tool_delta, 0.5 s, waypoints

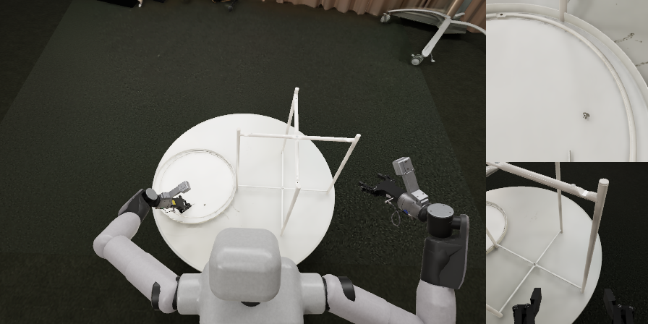R 443 894 456, -33 58 75, 92 1 39, 70. L -277 1363 556, 54 81 22, 38 0 -92, 4. Camera 1376, 0 86 51, 100 0 0

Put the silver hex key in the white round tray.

L511501488500500500522
